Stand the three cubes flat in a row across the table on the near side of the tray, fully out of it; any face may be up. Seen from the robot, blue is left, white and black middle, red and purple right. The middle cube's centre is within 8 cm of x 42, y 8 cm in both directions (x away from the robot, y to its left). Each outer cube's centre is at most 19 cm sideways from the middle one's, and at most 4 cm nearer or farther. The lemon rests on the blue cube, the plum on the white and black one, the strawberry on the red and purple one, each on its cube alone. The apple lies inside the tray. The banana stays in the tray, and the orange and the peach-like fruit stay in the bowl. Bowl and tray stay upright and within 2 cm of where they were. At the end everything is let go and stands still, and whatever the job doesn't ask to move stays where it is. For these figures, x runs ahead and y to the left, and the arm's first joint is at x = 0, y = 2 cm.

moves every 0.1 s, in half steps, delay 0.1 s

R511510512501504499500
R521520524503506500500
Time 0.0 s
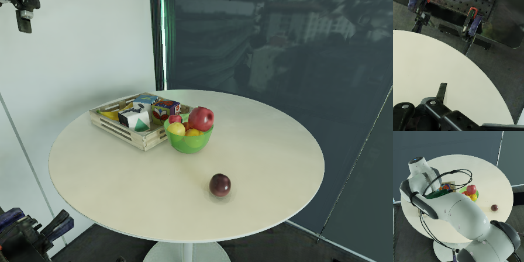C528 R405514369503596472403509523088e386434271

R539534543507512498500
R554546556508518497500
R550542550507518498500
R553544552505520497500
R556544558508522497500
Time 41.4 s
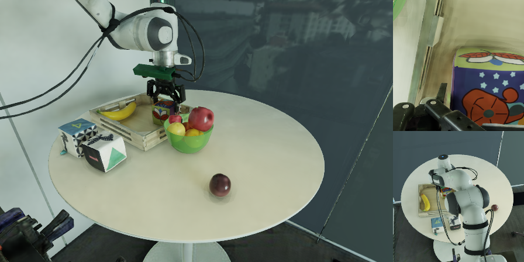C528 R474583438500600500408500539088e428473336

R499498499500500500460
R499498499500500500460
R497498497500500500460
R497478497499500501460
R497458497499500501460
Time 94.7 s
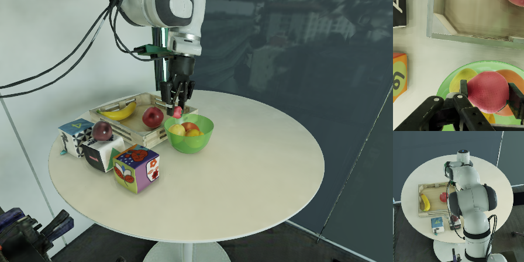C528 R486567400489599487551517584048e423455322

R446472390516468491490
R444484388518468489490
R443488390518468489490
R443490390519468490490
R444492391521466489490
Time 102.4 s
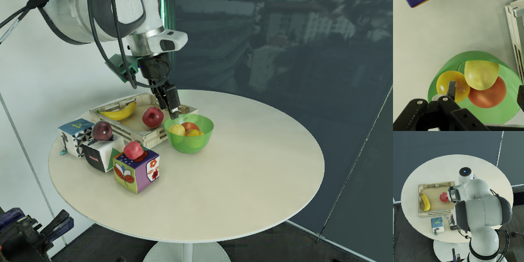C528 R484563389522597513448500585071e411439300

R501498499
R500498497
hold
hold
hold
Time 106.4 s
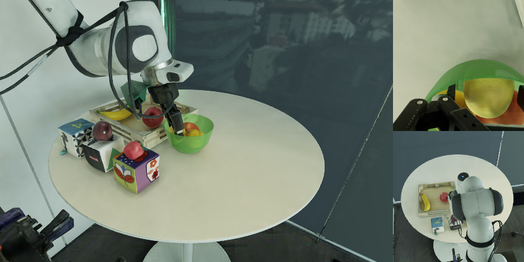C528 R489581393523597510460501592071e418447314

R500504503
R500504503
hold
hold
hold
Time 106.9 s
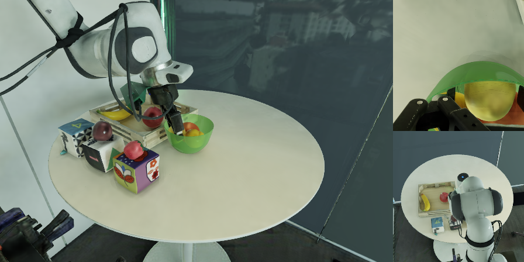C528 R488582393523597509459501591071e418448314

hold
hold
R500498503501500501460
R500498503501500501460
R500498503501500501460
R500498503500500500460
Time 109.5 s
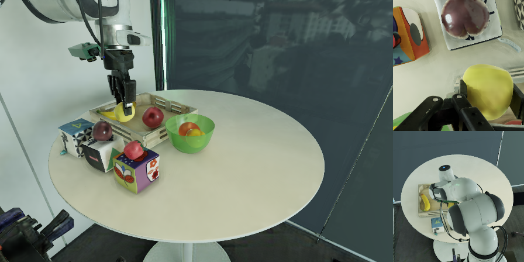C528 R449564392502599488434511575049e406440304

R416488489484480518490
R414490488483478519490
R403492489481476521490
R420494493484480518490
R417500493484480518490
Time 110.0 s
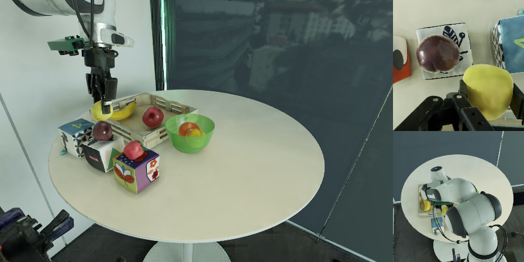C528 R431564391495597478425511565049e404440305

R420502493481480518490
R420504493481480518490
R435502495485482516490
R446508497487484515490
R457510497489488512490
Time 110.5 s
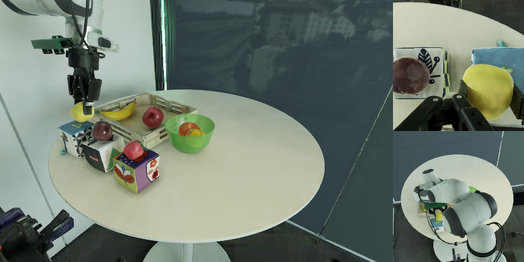C528 R420565391491595470419511557049e403441309

R463512496489490512490
R467510495491490510490
R471506496494492510490
R477504496494492510490
R483506495495494509490
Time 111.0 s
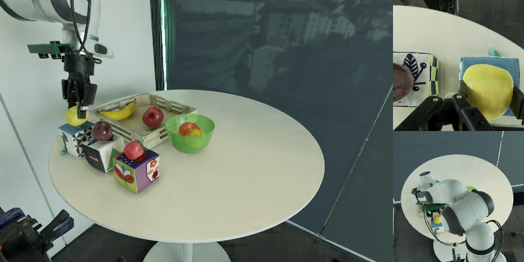C528 R415569391490594466416510554049e403443312

R487508496495494509490
R490510496495494506490
R489508498496496507490
R490504499497496506490
R490500499497496506490
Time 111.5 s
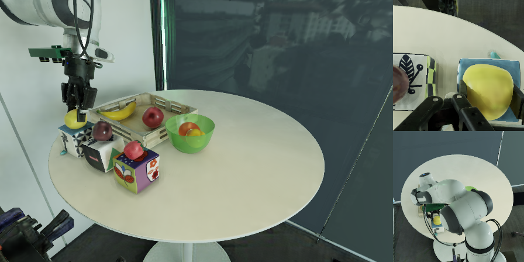C528 R415571390489593465416510553049e404444313

R490496499497496506490
R492496500497496506490
R492496500497496506490
R490496499497496506490
R491496498
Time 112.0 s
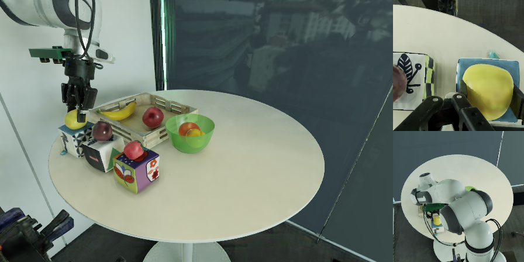C528 R414571390488593465415509552049e404444314

R494496497
hold
hold
hold
hold
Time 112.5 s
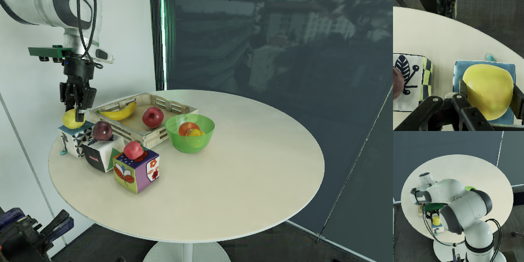C528 R413571390487592463414508551049e404444314

hold
R503500500501500499539
R501500499501500499539
R501480499501500499539
R501460499501500499531
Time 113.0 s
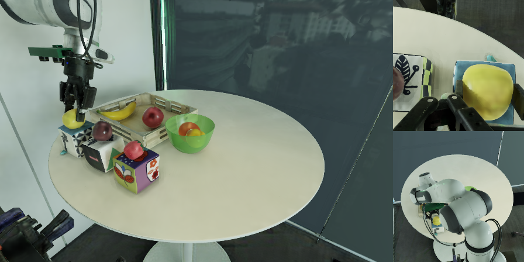C528 R413571390487592463414508551062e404444314

R501426499505502497522
R501398499512502495512
R501380496528502490500
R501374493540502485500
R498378485546504482500
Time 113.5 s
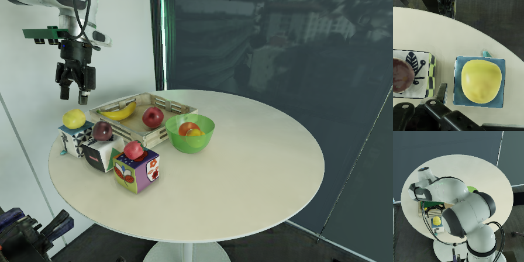C528 R414558393489595469414506551088e401441307

R497388479551504479500
R497410476546506482500
R497430476539506484500
R499462477526506489500
R499486483518506492500
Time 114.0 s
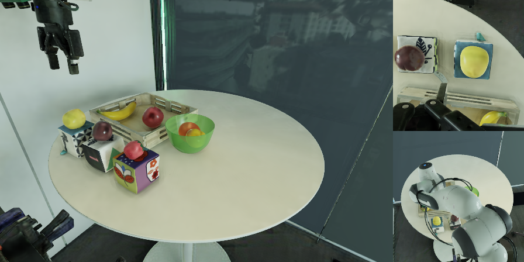C528 R414538393497600493414501552088e394434285

R501504490511506494500
R501510496508506497500
R500510497505506497500
R501506499505506497500
R500504497505504497500
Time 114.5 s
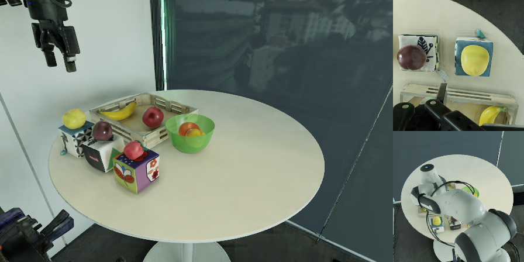C528 R414537391499600498415500553088e393434280

hold
R501498496
R501496496
hold
hold
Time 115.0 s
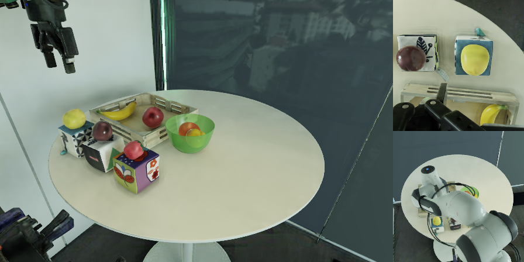C528 R413537391500600500416500554088e392434278

hold
hold
hold
hold
hold
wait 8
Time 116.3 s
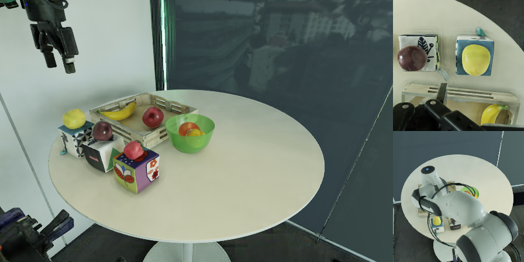C528 R414537390500600500416500554088e392434278

hold
R500498503
R500498503
R500498503
hold
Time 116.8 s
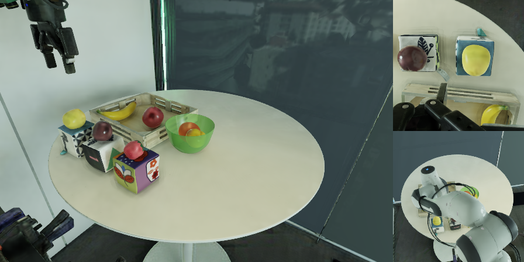C528 R414537390500600500416500554088e392434278

hold
hold
hold
hold
hold
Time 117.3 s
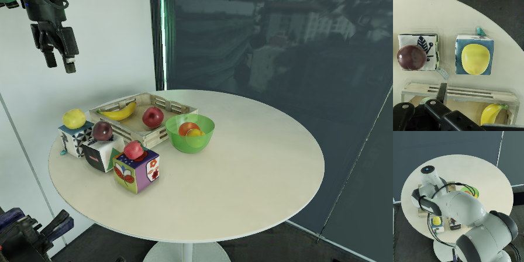C528 R414537391500600500416500554088e392434278

hold
hold
hold
hold
hold
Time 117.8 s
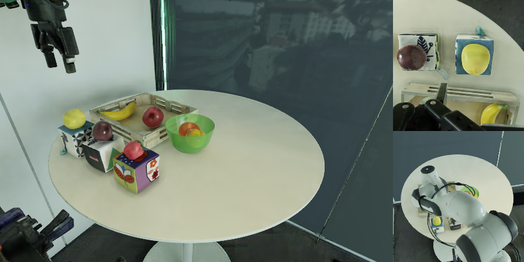C528 R414537391500600500416500554088e392434278

done
